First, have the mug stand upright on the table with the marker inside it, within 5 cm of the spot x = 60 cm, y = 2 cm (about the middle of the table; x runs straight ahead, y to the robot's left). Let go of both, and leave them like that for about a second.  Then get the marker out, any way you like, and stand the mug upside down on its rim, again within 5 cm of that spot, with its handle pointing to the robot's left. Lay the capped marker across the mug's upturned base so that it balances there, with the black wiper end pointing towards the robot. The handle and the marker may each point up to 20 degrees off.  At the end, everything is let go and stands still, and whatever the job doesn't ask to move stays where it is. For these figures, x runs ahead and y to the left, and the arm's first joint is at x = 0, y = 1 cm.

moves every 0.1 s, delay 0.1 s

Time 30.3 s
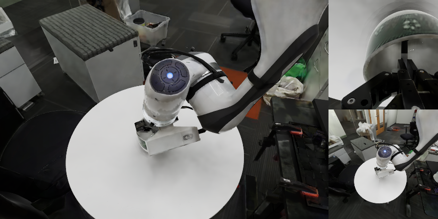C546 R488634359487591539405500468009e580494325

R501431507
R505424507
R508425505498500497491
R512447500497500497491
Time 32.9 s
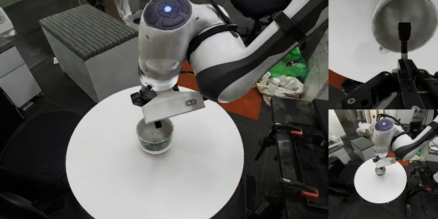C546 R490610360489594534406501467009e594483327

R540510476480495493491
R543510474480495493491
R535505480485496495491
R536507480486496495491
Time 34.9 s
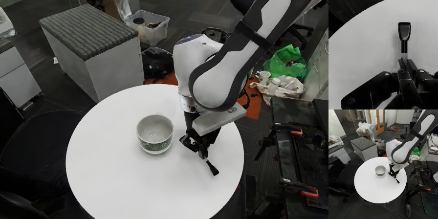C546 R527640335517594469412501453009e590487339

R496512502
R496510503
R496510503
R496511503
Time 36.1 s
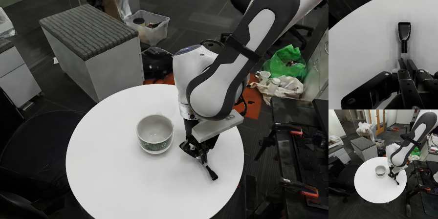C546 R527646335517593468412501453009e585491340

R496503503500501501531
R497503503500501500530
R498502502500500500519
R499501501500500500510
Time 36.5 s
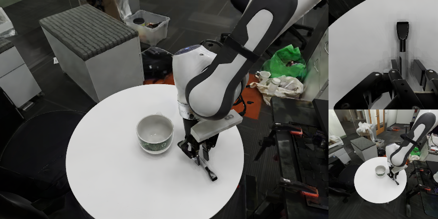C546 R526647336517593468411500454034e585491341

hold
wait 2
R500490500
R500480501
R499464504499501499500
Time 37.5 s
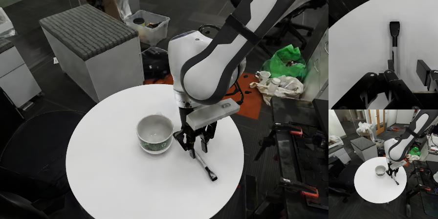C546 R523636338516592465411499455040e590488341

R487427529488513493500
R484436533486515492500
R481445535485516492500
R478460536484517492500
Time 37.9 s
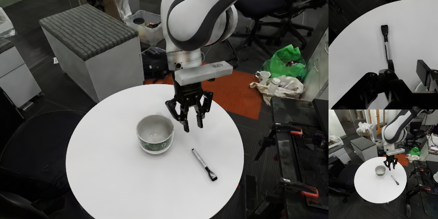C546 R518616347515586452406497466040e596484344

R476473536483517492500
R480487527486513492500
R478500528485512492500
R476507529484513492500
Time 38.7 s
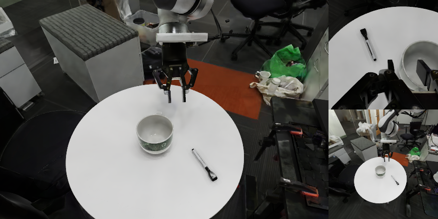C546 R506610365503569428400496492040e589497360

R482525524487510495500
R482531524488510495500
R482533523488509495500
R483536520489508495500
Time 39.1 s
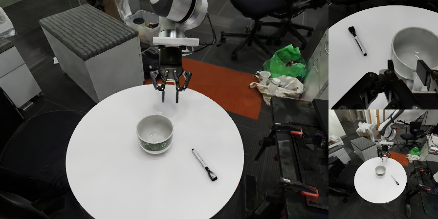C546 R501618372495560420400496502040e585508369

R484535518490507496500
R486532514491506496500
R488524510492504496500
R490518508494503496500
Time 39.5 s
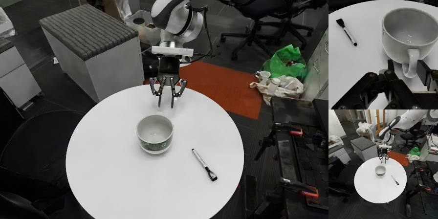C546 R498629378489553416401496510040e582521376

R491514506495502496500
R493511504496502496500
R494508503496502496500
R496507502496502495500
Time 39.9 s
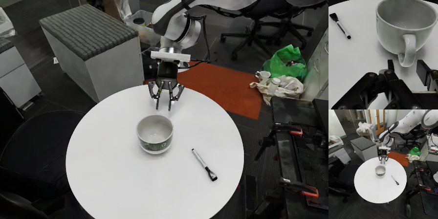C546 R496635381487550415401496513040e580529379

R497506501496501495500
R497506501496501495500
R497506501496501496500
R498504500497501496500
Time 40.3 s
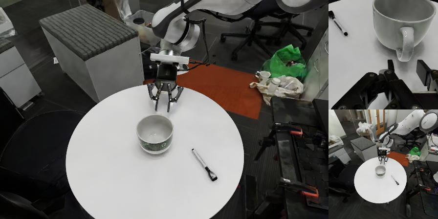C546 R495638382486549414401496514040e580533380

R499501499497501496500
R500499498498500495500
R500497497498500495500
R500496497498500495500
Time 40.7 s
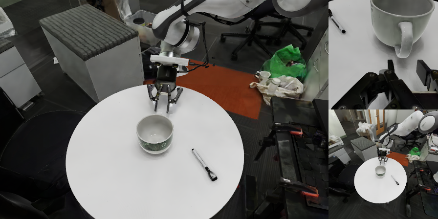C546 R494639382485548413401496515040e580535381

R501497497498500495500
R501498497499500496500
R501500498
R501501498
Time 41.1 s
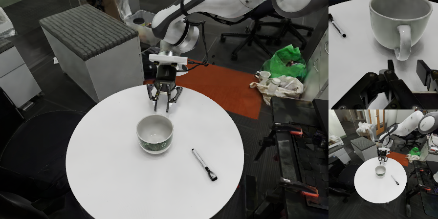C546 R494638382486547413401499516040e580536381

hold
hold
R502501501
R502501502
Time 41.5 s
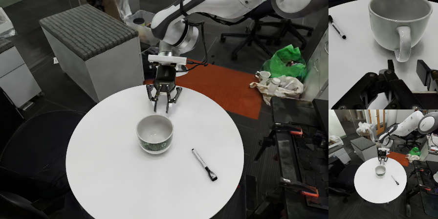C546 R494638381486546412401500516040e580536381

R502501502
R502501502
R502501501
R502501501
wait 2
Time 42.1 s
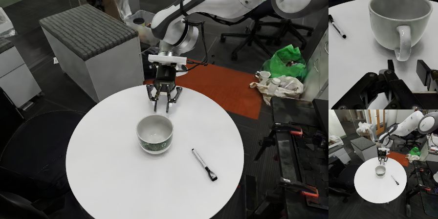C546 R494638381487547413401500515040e579536380

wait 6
R497507488
R494515475500498500500
R493517472
R493519472
R494517476
R496512483
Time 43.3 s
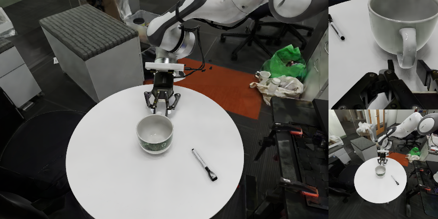C546 R493642374490547412401502512040e577537378

R497507489500502502500
R497504493499503503500
R497502495499503503500
R496501496499503503500
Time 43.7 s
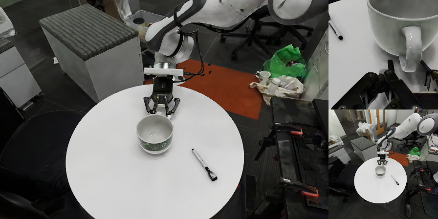C546 R493644372491548413401503511040e576537377

R496500496499503503500
R496500496499503503460
R496499496499503502460
R498497497498502502464
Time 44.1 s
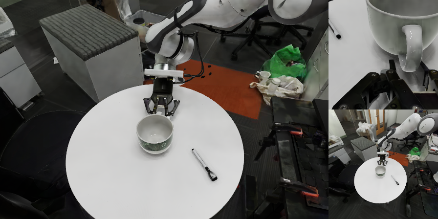C546 R492645371490548413401501512031e576537377

R499496499499501501474
R500496500499501500482
R500496500500500500482
R500483500505500499482
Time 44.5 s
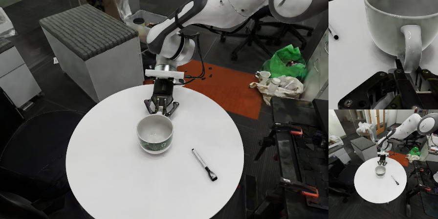C546 R492646371488547413401500514018e577536378

R500470500510500499490
R500454500516500498490
R503441498520500496490
R507433497524499494490
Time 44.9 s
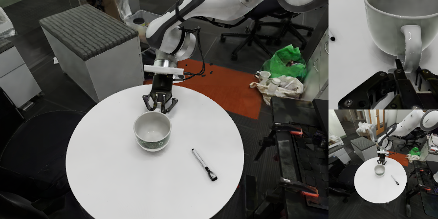C546 R490642372486552416401498516018e577531376

R512431497526500492490
R514438498527500492490
R515446499527501492490
R515461500527501493490
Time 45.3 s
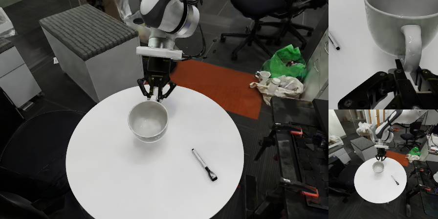C546 R489622372488573433401497515018e582507364

R513472502527502493490
R511481503527502493490
R509485504527502493490
R506486505527502494490
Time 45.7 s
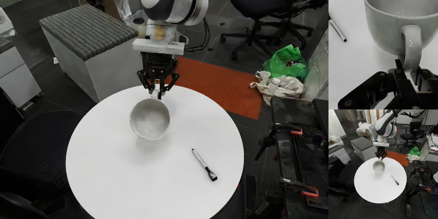C546 R491615372491588454401499516018e586494352

R504486506527502494490
R503486507527502495490
R502486507526502495490
R502487508527502495490
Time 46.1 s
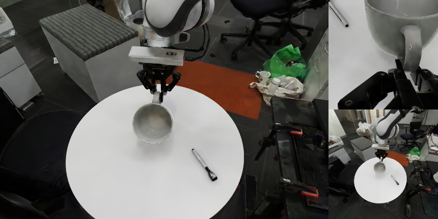C546 R493614372497598478401500517018e589489343

R501487509527502495490
R499487509527502496490
R498487509527502497490
R497487510527502497490
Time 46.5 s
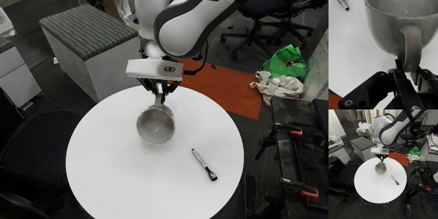C546 R495614373503600503402502518018e589487336

R496486511528502497490
R495486511528501497490
R494485511529501497490
R494486512528501497490
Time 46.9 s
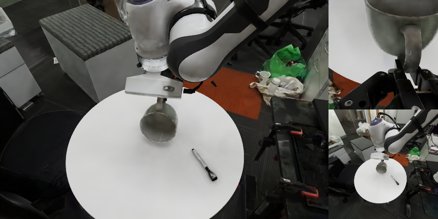C546 R496613374507596528402502519018e589486330

R493486513528502496490
R492487513527502496490
R490487514526501497490
R486487514520501498490
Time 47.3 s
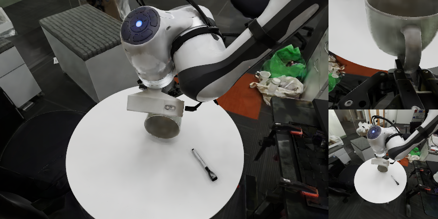C546 R499612375512587548402502521018e587487325

R483486513514500500490
R481485514510500500490
R481484514508500501490
R482484513508500500490
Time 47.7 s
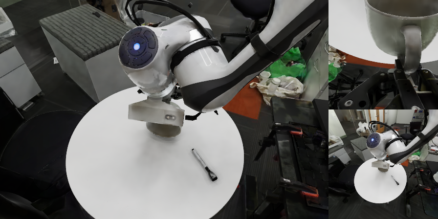C546 R500613375514582555402502521018e586488322

R482485511507500500490
R483488508506500501490
R485491505504499501490
R490495503
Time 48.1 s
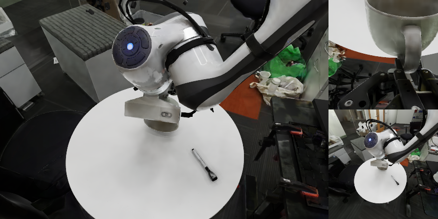C546 R497610378514580559402501522018e585489321

R496498501
hold
hold
R502500500
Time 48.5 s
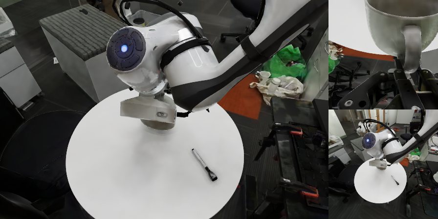C546 R495609378513578561402500521018e584490321

R502499500
R502499499
R502500499
R502500499
R502500499
R502500499
R502500499
R502499499505500499490
R502499499510500498490
R501499498517500497490
R500500497522501496490
R497502498525501495490
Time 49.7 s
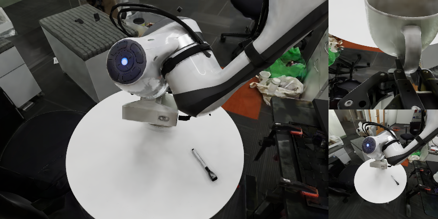C546 R496608378515572568402501521018e583491318

R494503499526501495490
R490507498524500496490
R488511496521500497490
R486515486516500498490
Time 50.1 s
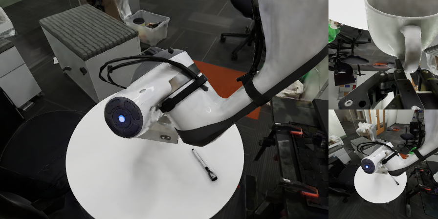C546 R497609376518554582402501521018e578497311

R485518477511500498490
R484518467508500499490
R484518460505501499490
R488514468503502499490
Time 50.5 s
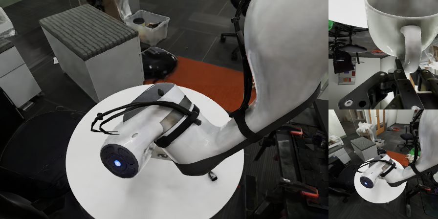C546 R494612369517545588402500520018e574504305

R489519465
R491525463
R494524470498503500490
R493532465498502500490
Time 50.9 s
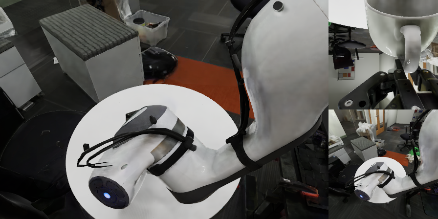C546 R491613362517542589402500519018e572508301

R493540461497502500490
R493547459496503499490
R494552460496503499490
R496553465496503499490
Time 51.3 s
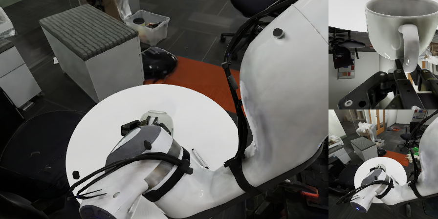C546 R489615352517541590402499519018e571513297

R498552473496503499490
R500550480496503499490
R502546486496504499490
R503543489496504499490
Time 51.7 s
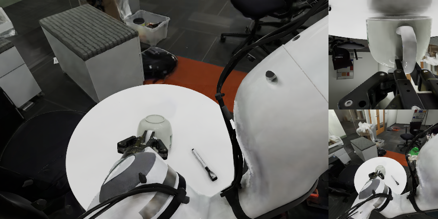C546 R486622344516540590402498518018e569519294

R503538491495504499490
R504536491495504499490
R504534491496504499490
R504533491496504499490
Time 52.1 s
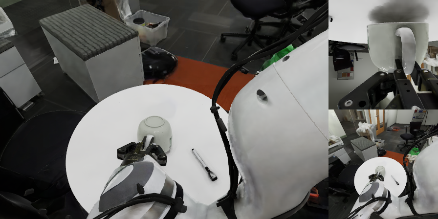C546 R486625342516541590402498518018e568522293

R504531493496504498490
R505530494496503498490
R505528496496503498490
R505526496496503498490
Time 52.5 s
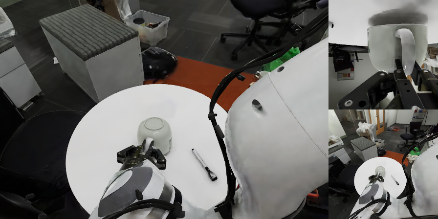C546 R486628341516541590402498518018e567524293

R505524497496503499490
R505523497496503499490
R505523497496503499522
R505523497496503499522
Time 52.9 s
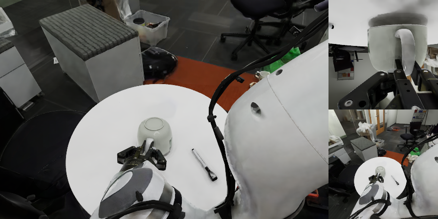C546 R486629341516541590402499518018e567525292

R504522497496503499521
R500515498497502499512
R498508498
R497501498
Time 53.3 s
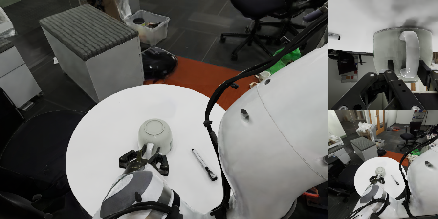C546 R488634341519543588402500521040e566527293

R498498498
R499497499
R501497500
R502498500
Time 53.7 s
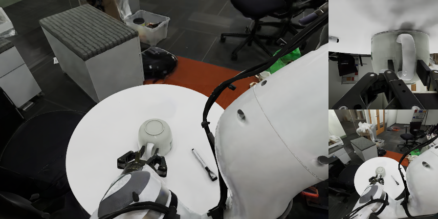C546 R486635340520544588402500522040e565528293

R502498500
R502498500
R502498500
R502498500
R502498500
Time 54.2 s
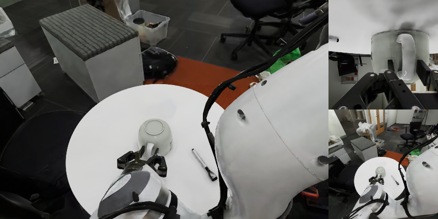C546 R486635340520544588402500522040e565528293

R500494492
R498489483
R498483473500499501500
R498477466499499501500
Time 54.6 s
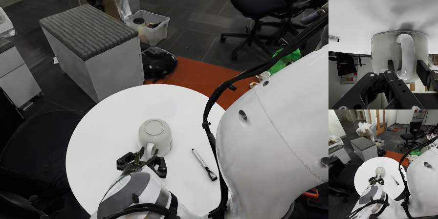C546 R486634338519545588402501521040e566528293

R504474470495497501500
R510472478491495501500
R521473491486493501500
R529476501481490502500
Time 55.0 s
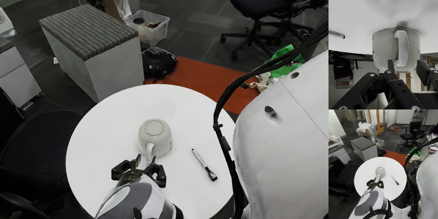C546 R485629329515549586401500517040e569522291

R537479507478488502500
R542481510477487501500
R545484511477486500500
R546487510476485500500
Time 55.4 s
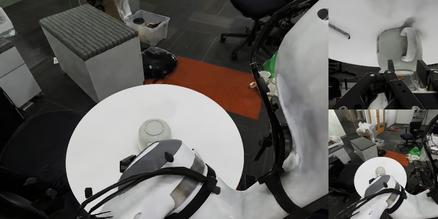C546 R490625329507564577400500509040e576505297

R546491509476485500500
R546494508476484499500
R545497508477485498500
R544499507478485498500
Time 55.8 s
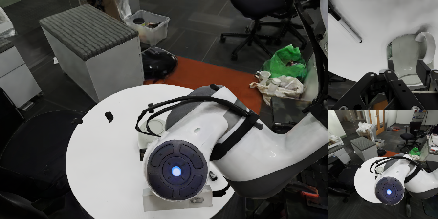C546 R501623332497582557400501493040e588488309

R542502506478485497500
R542505504477486496500
R541509504477487495500
R540511504477487494500
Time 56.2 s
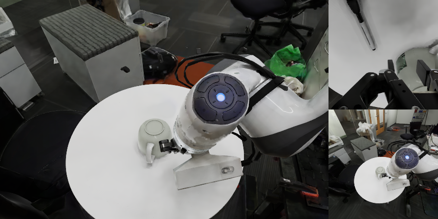C546 R511625334493593536402501479040e597481318

R530508503484490496500
R525509502487491497500
R522509500489492497500
R521510499489493496500
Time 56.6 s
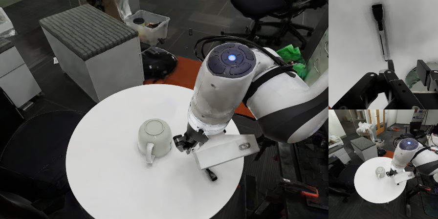C546 R519628335495598518405501468040e600479324

R518509501490494497500
R515508502492495497500
R512507502494496498500
R511507502494497498500
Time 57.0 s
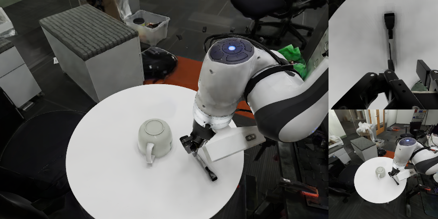C546 R524631335498600508407501462040e601479326

R510508501495497498500
R510508501495497498500
R509509502495498498500
R507508501496499499500
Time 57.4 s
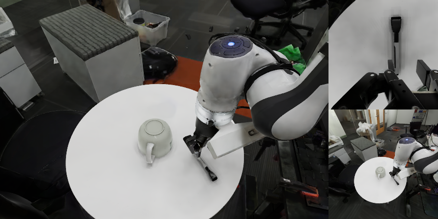C546 R526632335499600503409500459040e601479328

R504507501
R503506501
R502505500
R502505500
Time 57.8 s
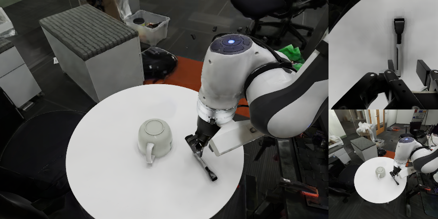C546 R527633335500600500409500458040e601479328

R501505500
R501505500
R500504500
R500503500
